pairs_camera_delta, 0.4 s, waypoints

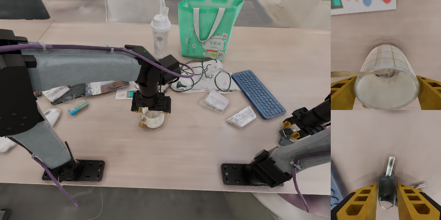R 502 83 590, -4 52 85, 33 81 -48, 26. L -49 1 567, 0 46 89, 100 5 -2, 84. Camera 566, 1 -50 -86

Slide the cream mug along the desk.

R: position x=+0 y=-6 z=+1 rotation rx=+1.0 ry=+0.9 rz=-0.3 grip=-26 | L: position x=+4 y=+3 z=+10 rotation rx=+0.1 ry=-0.6 rz=-0.5 grip=-14
